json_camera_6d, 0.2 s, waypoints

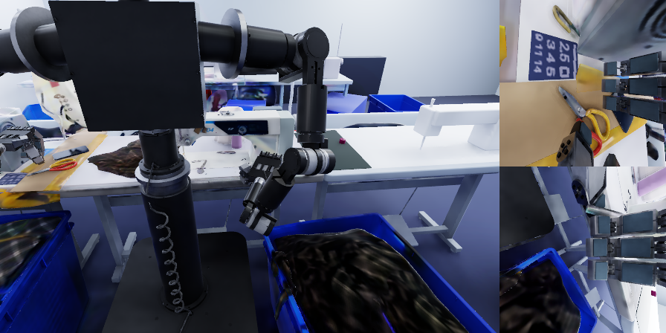R 36 64 1169, -6 70 71, -84 34 -41, 0, tips -111 -76 121, -82 -76 107, -56 -89 106, -34 -107 100. L -927 -32 1191, 5 83 55, -68 -38 63, 48, tips -112 62 133, -112 117 132, -87 135 131, -65 156 125. Camera 621, 0 -87 -49
{"right": {"position": [0.036, 0.064, 1.169], "rotation": [0.535, 0.621, -0.573, -0.843, 0.343, -0.415], "gripper": 0.000, "thumb": [-0.111, -0.076, 0.121], "index": [-0.082, -0.076, 0.107], "middle": [-0.056, -0.089, 0.106], "ring": [-0.034, -0.107, 0.100]}, "left": {"position": [-0.927, -0.032, 1.191], "rotation": [-0.729, 0.407, -0.550, -0.683, -0.378, 0.625], "gripper": 0.048, "thumb": [-0.112, 0.062, 0.133], "index": [-0.112, 0.117, 0.132], "middle": [-0.087, 0.135, 0.131], "ring": [-0.065, 0.156, 0.125]}}

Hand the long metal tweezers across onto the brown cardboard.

{"right": {"position": [0.037, 0.053, 1.163], "rotation": [0.532, 0.622, -0.574, -0.844, 0.343, -0.411], "gripper": 0.000, "thumb": [-0.112, -0.076, 0.121], "index": [-0.082, -0.076, 0.107], "middle": [-0.055, -0.089, 0.106], "ring": [-0.034, -0.107, 0.100]}, "left": {"position": [-0.926, -0.029, 1.192], "rotation": [-0.730, 0.398, -0.556, -0.682, -0.375, 0.628], "gripper": 0.047, "thumb": [-0.112, 0.063, 0.133], "index": [-0.112, 0.117, 0.132], "middle": [-0.088, 0.135, 0.131], "ring": [-0.065, 0.156, 0.125]}}
